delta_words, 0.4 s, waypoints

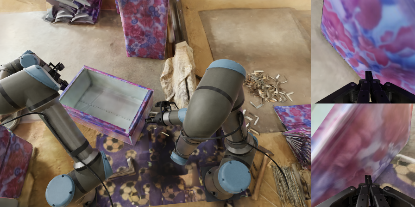R -61 982 438, -65 71 27, 75 54 39, 0. L -534 980 632, 63 70 -32, 28 -59 -76, 1. Camera 1069, -1 87 49, 100 1 0

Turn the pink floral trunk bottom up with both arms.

R left 4 away 1 tipaway 0 L right 5 up 1 near 1 tipaway 0 close 1
